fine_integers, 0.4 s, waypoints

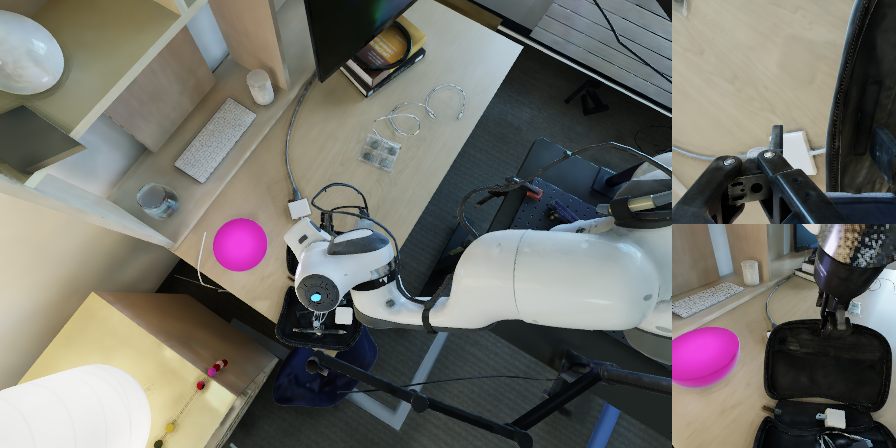R 577 299 130, 22 -42 -88, -42 78 -47, 59. Camera 476 444 967, 11 -20 -97, -86 -52 1
57741,29884,13003,-7138,28487,-7191,5878

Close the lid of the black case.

57045,28584,13028,-7358,30256,-1670,7902
